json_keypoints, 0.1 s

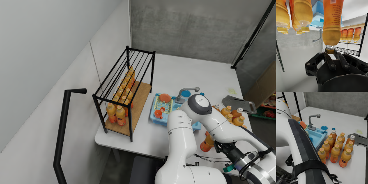R 319 -224 291, 84 54 -12, -54 84 1, 31. Camera -149 173 1152, 65 9 -76, 13 -99 0
{"arm": {"points": [218.8, -288.4, 305.2, 332.9, -245.6, 290.9, 305.2, -202.3, 291.5]}}

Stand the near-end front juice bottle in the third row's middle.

{"arm": {"points": [204.8, -323.7, 295.3, 313.5, -274.7, 278.5, 303.7, -257.2, 278.5]}}
